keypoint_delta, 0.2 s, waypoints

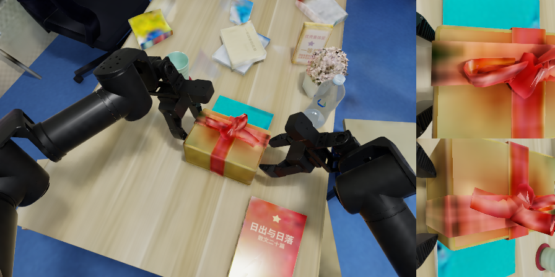R 161 682 304, -60 75 28, 43 0 91, 72. L -44 684 390, 34 93 -15, -40 0 -92, 72. Camera 750, 0 89 46, 100 0 0

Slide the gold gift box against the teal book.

R496497501501499503496498496 L503496500502500504500499495
